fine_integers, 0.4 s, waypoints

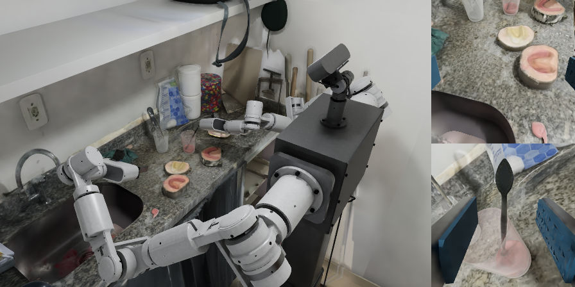R 622 -230 132, 90 -16 -40, -35 -81 -48, 42. L 583 203 204, 23 -82 -53, -97 -26 -1, 94. Camera -210 805 948, 48 -67 -56, -81 -59 0
62175,-23027,13179,-23118,8647,-15904,4179,58324,20348,20378,18494,-14250,10339,9400

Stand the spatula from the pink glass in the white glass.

63315,-23235,12716,-23073,8694,-15953,4172,58371,20420,20383,18525,-14273,10342,9400
